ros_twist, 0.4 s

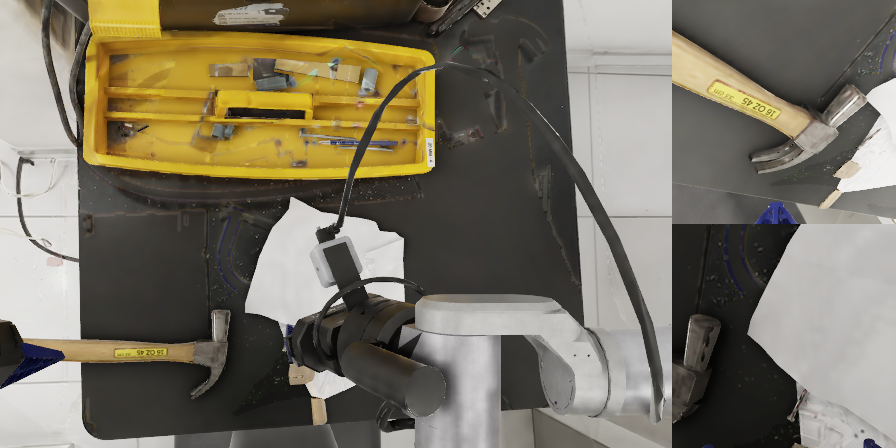R 227 -47 156, 11 35 -93, 30 -90 -31, 60. L 191 251 163, 4 -49 -87, 65 -65 39, 0. Camera 302 4 847, 6 -11 -99, 0 -99 11

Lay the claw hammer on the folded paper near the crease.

right_twist: {linear: {x: -0.071, y: 0.148, z: -0.059}, angular: {x: -0.06, y: -0.39, z: 1.25}}
right_gripper: {position: 0.060}
left_twist: {linear: {x: 0.118, y: 0.104, z: 0.073}, angular: {x: 0.00, y: 0.00, z: 0.00}}
left_gripper: {position: 0.000}
